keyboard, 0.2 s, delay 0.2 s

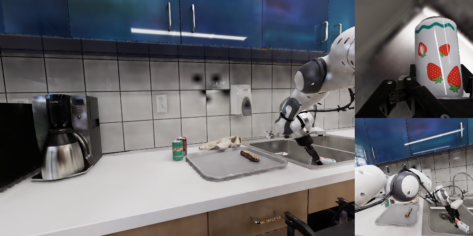R 787 347 792, 39 88 -25, -53 0 -85, 58. Camera 282, 0 7 100, 100 4 0

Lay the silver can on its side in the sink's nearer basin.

> a1 f7 x40
